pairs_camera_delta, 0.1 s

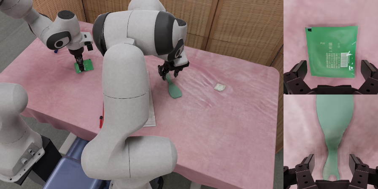R 145 -96 1211, -1 61 80, -94 26 -21, 55. L -330 -166 1268, -3 52 85, 33 81 -49, 85. Camera 943, 0 -60 -80

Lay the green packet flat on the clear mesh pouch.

R: position x=+0 y=+1 z=+1 rotation rx=+0.1 ry=+0.0 rz=+0.0 grip=-1 | L: position x=-2 y=+4 z=+3 grip=-1
